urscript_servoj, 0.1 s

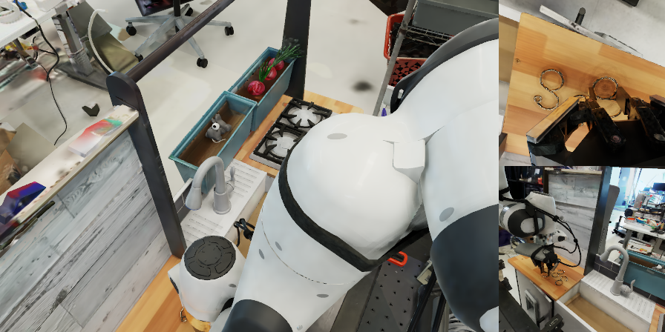R joints 21 52 -2 -117 19 173 -24, 530 164 30, 6 4 -100, -43 90 1, 34. Camera 342 324 834, 34 -55 -76, -85 -53 0
servoj([0.3689, 0.9114, -0.0349, -2.0389, 0.3256, 3.0198, -0.4124])
rq_move(156)

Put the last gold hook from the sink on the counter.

servoj([0.3894, 0.9426, -0.0433, -2.0184, 0.3416, 3.0458, -0.3797])
rq_move(254)
